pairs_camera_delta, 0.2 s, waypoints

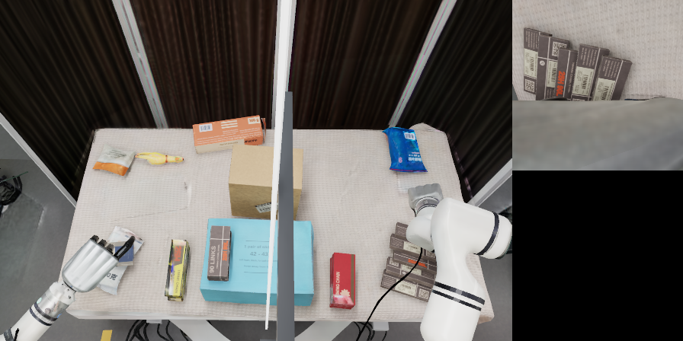R 435 131 1169, -4 68 73, 10 -73 68, 67, tips -21 80 131, -34 135 145, -31 76 88, -43 78 70, -59 76 60. L -324 190 1037, 36 -11 93, 67 -66 -34, 87, tips 2 72 139, 15 145 149, 19 75 87, 34 77 76, 49 78 63. Camera 1200, -1 -49 -87

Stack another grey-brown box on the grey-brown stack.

R: position x=+12 y=+7 z=+13 rotation rx=-0.9 ry=+1.6 rz=+2.9 grip=+6 thumb thumb_x=+0 thumb_y=+0 thumb_z=+0 index index_x=+0 index_y=+0 index_z=+0 middle middle_x=+0 middle_y=+0 middle_z=+0 | L: position x=+0 y=+0 z=+0 grip=+3 thumb thumb_x=+0 thumb_y=+1 thumb_z=+0 middle middle_x=+0 middle_y=+0 middle_z=+0
